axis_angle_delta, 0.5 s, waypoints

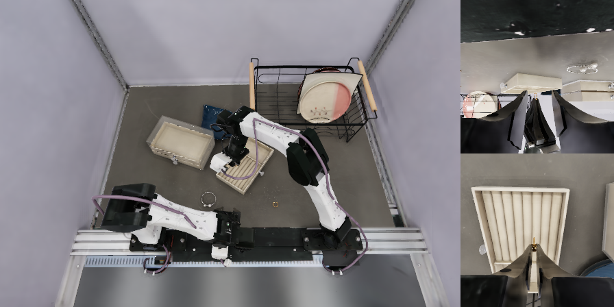R 278 26 70, -32 23 -92, 58 81 0, 7. L 89 54 60, 44 -4 -90, 11 99 1, 37. Camera -160 18 946, 48 3 -88, 0 -100 -3

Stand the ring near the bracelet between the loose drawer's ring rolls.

right position: 0.3 -0.6 -0.6; rotation: -0.66 -0.69 0.31 1.5; gripper: 0.0
left position: 0.0 0.0 0.0; rotation: -0.72 -0.69 0.02 0.1; gripper: 3.8
